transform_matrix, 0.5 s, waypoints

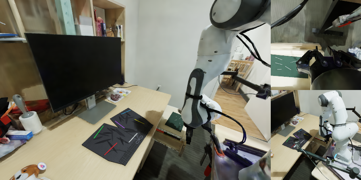R 239 -209 -50, -19 -1 -98, -11 99 1, 46. Camera 277 390 526, 49 -75 -45, -82 -57 6
matrix: -0.976 -0.107 -0.188 0.239 -0.108 0.994 -0.009 -0.209 0.188 0.011 -0.982 -0.050; gripper: 0.046

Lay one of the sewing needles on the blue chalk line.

matrix: -0.960 -0.239 -0.148 0.270 -0.237 0.971 -0.027 -0.236 0.150 0.009 -0.989 -0.010
